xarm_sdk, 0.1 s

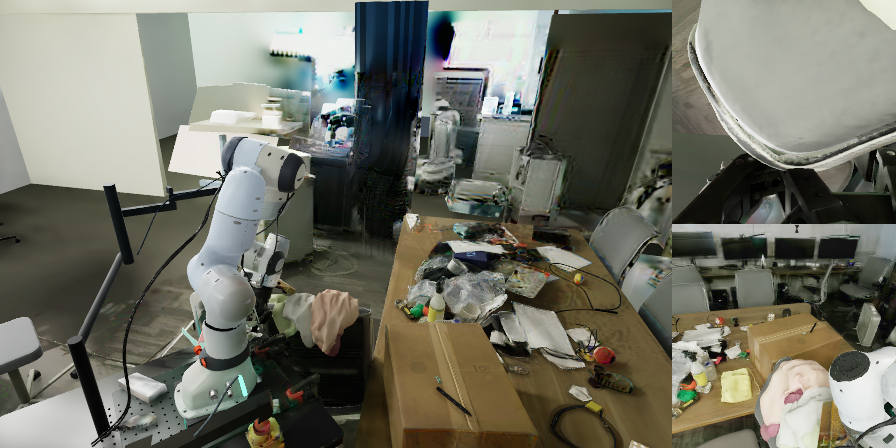R 148 258 287, -39 -7 -92, 20 -98 -1, 41. Camera -205 -900 1215, 48 78 -41, 85 -52 0
arm.set_servo_cartesian([148.4, 257.9, 286.6, -179.5, 23.6, 11.6])
arm.set_gripper_position(405)

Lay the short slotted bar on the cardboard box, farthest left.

arm.set_servo_cartesian([166.1, 216.8, 322.2, -180.1, 23.4, 6.0])
arm.set_gripper_position(14)
